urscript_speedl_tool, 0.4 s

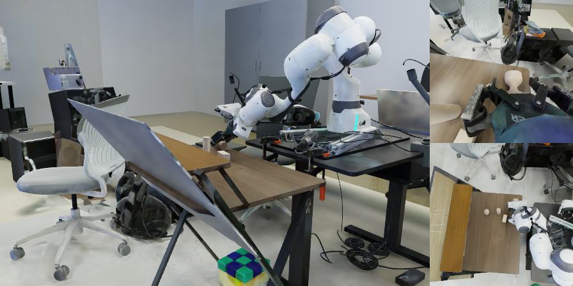R 18 360 1572, -55 64 55, 70 -1 71, 89. Camera 391, 0 22 97, 100 0 0

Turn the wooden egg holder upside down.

speedl(in_tool([-0.001, 0.000, 0.001, -0.01, 0.00, 0.00]), a=5)
rq_move(2)
